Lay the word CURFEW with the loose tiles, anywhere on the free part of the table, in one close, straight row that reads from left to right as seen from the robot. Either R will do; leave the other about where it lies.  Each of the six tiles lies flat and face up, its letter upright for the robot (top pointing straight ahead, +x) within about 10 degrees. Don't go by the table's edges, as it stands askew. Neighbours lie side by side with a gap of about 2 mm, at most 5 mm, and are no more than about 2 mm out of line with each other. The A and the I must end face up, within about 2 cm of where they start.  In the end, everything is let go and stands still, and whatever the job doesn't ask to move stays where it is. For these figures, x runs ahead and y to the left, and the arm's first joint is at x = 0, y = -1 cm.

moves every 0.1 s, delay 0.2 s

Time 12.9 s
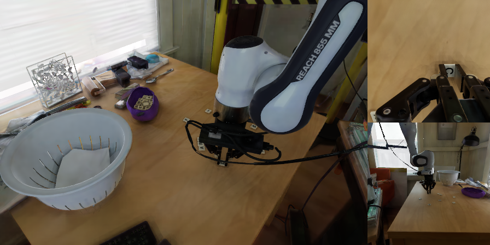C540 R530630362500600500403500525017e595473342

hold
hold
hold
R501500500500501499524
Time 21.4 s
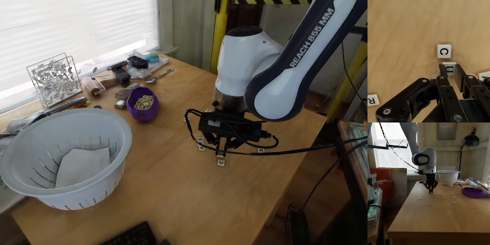C540 R530627368498600500403498525017e597472343

R502504500
R502505500
R503505500
R502504499500500499490
R502504499
R501503499
R501503498
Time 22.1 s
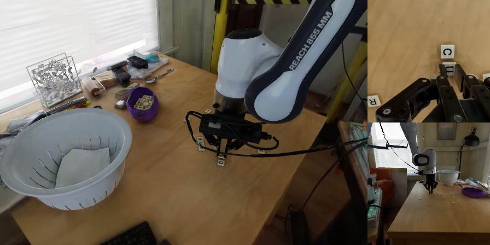C540 R531628368499600500403499525017e596472344

R501503498
R501503498
R500502498
R500501498
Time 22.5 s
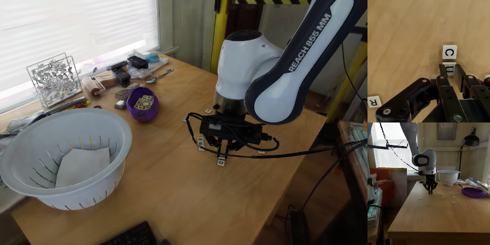C540 R531629368500600500403500525017e596473344

R499500498
R499500498
R499500498
R499500498
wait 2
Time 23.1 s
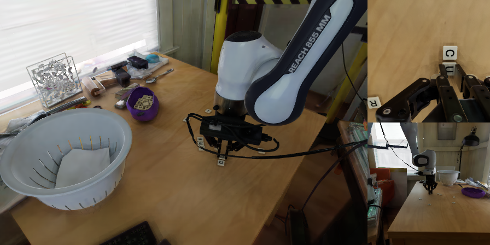C540 R531629368500600500403500525017e595473344

hold
hold
R501500499500501499524
R501500499500501499524
R502497500500501499524
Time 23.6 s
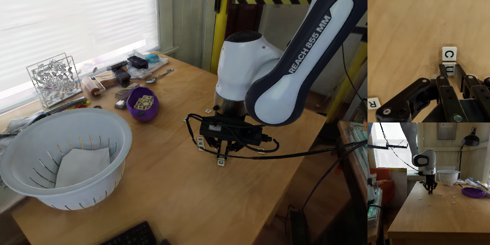C540 R531630368500600500403500525017e595473343

R502493500500501500516
R504486500500493500507
R507478501500484500500
R516471503500469500500
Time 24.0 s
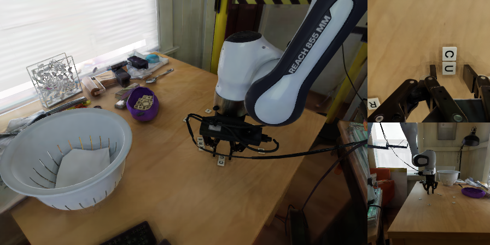C540 R531629368500600500403500525042e596472344

R526465506500457500500
R540466508500445499500
R550468510500437499500
R556476510500432499500
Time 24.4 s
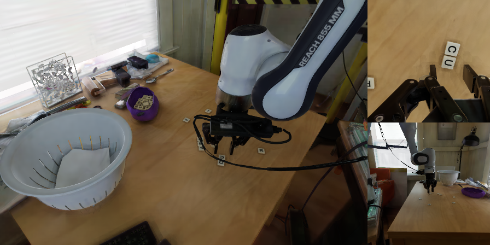C540 R533624369498600502401498490042e601469345

R559483510501429499500
R555491509501433500500
R550498509502437501500
R540504507502446501500
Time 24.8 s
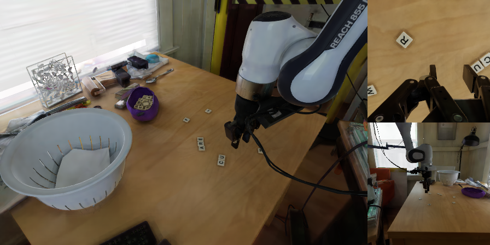C540 R547621373499600501428500430042e610464348

R532507505502454501500
R522508503501464501500
R514508502501472501500
R508508502501481501500
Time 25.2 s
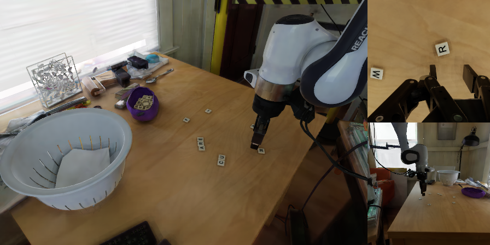C540 R558624375498600501468501405042e613463350

R505508502501486501500
R503506502501491501500
R503505503500494501500
R503502503500496501500
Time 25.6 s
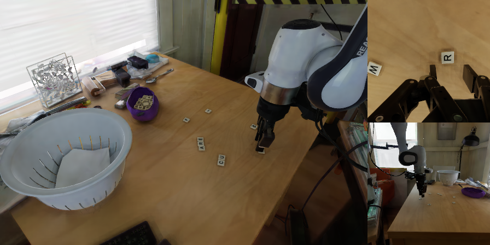C540 R559626374497600501482501402042e613464352

R503501504500496500500
R503500503500497500500
R502500503
R502500502
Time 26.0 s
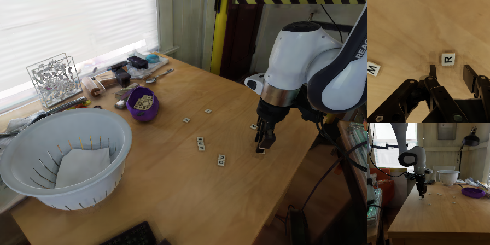C540 R559626375497600501484501401042e612464352

R502500502
hold
hold
hold
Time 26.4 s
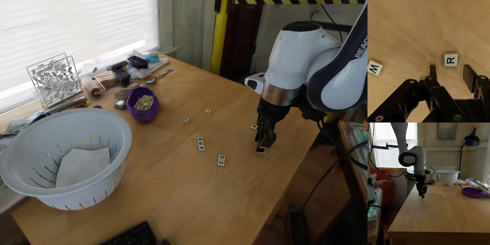C540 R560626375497600501486501401042e612464353

hold
R502503498
R504505497500500499500
R504506497
R505507498
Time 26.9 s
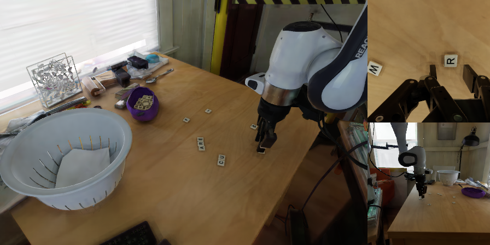C540 R560627375497600501486501401042e612464353

R505507498499500498500
R504506499
R503505499
R503505499
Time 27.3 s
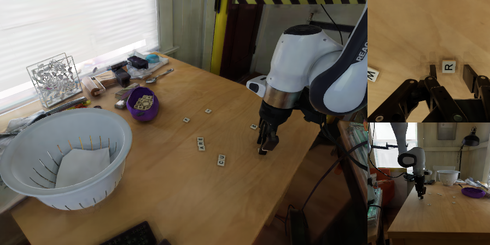C540 R562628374498600500487500401042e611465353

R503504500500501498500
R502504500
R502503500
R501502501
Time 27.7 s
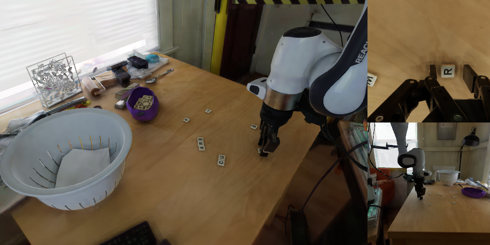C540 R563629374499600500487500401042e611465354

hold
hold
hold
hold
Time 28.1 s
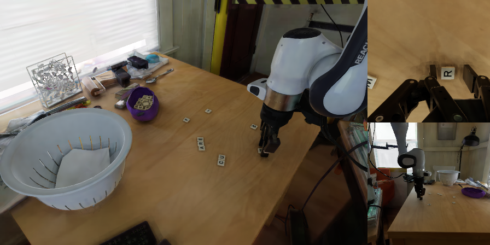C540 R563630374500600500487500401042e610466354

R499502499
R498503499
R498502499
R498502500
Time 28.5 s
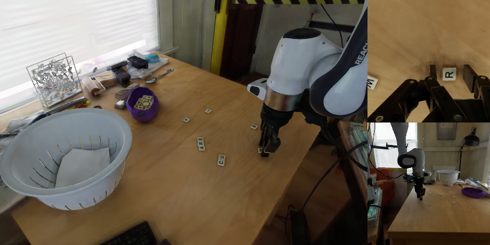C540 R564630374500600500487500401042e610466354

R497501501
R497500502
R497500502
R497500501
hold
